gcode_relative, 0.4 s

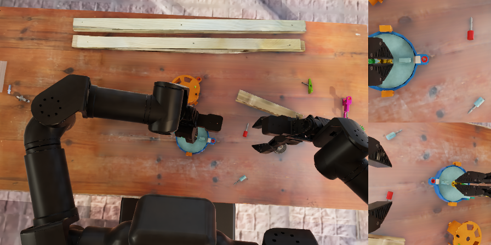R 338 -250 129, 0 42 -91, 100 0 0, 59. L 339 -41 65, -3 -16 -99, -98 17 0, 7. Camera 141 -22 1122, 22 2 -97, 7 -100 0

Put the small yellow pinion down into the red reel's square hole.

T1 G91 G1 X0.0 Y0.0 Z0.0 A0.0 B0.0 C0.0 S60.4
T2 G91 G1 X0.3 Y-0.1 Z-3.8 A0.0 B-0.2 C0.0 S0.0
